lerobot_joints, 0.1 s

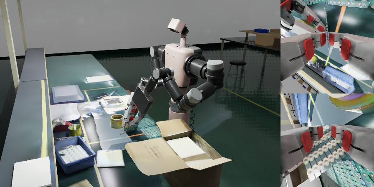R joints -93 111 -155 92 -25 -57 -77, 467 98 33, 53 61 -58, -39 -44 -81, 33. L joints 7 65 138 103 97 102 95, 442 150 102, 26 -41 -87, -14 88 -45, 19. Camera 908 1615 865, -32 -88 -34, -94 34 0
{"right_j1.pos": -92.8, "right_j2.pos": 111.3, "right_j3.pos": -154.8, "right_j4.pos": 92.0, "right_j5.pos": -24.6, "right_j6.pos": -56.8, "right_j7.pos": -77.0, "right_grip.pos": 31, "left_j1.pos": 7.3, "left_j2.pos": 64.7, "left_j3.pos": 137.7, "left_j4.pos": 102.5, "left_j5.pos": 96.5, "left_j6.pos": 101.8, "left_j7.pos": 95.1, "left_grip.pos": 18}

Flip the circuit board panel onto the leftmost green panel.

{"right_j1.pos": -93.5, "right_j2.pos": 112.4, "right_j3.pos": -154.4, "right_j4.pos": 91.9, "right_j5.pos": -25.3, "right_j6.pos": -57.4, "right_j7.pos": -77.9, "right_grip.pos": 30, "left_j1.pos": 6.6, "left_j2.pos": 63.3, "left_j3.pos": 138.6, "left_j4.pos": 103.0, "left_j5.pos": 95.2, "left_j6.pos": 100.7, "left_j7.pos": 95.0, "left_grip.pos": 17}
